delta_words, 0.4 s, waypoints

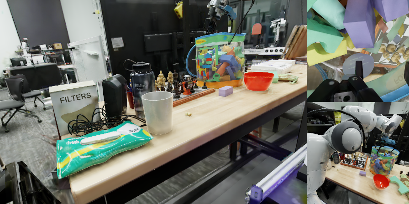R 317 -18 1074, -37 93 3, -58 -20 -79, 51. Camera 271, -3 32 95, 100 8 0

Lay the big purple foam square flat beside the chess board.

R right 25 down 69 away 9 tipnear 6 ccw 12 tipleft 2 open 1
